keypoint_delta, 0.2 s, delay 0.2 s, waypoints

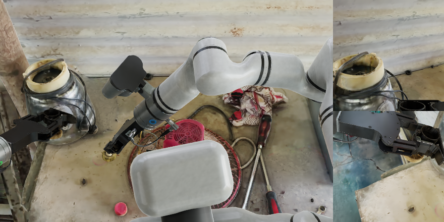R -124 639 452, -59 80 5, 31 18 93, 5. L -269 625 517, 36 43 83, 92 -3 -38, 43. Camera 812, 0 75 66, 100 0 0

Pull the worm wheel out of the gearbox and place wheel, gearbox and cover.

R505520477507505501500501494 L478465534447506521526503486
